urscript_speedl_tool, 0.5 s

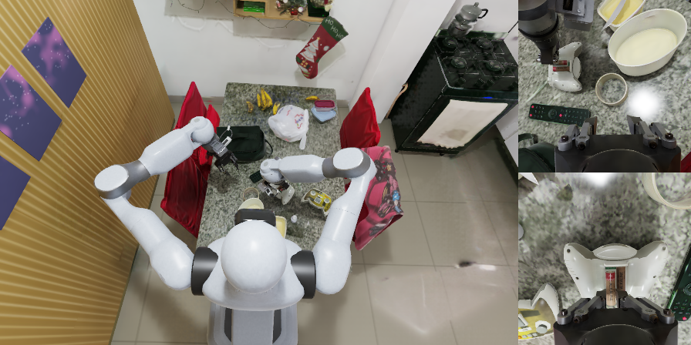R 149 1245 644, 26 93 25, -68 -1 74, 14. L -99 1096 638, 36 93 -9, -71 21 -67, 44. Camera 1306, 1 86 50, 100 -2 0

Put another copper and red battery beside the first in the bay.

speedl(in_tool([0.014, 0.000, 0.008, 0.00, 0.10, 0.01]), a=5) # right
rq_move(227) # right
speedl(in_tool([0.000, 0.000, 0.000, 0.00, 0.00, 0.00]), a=5) # left
rq_move(127) # left
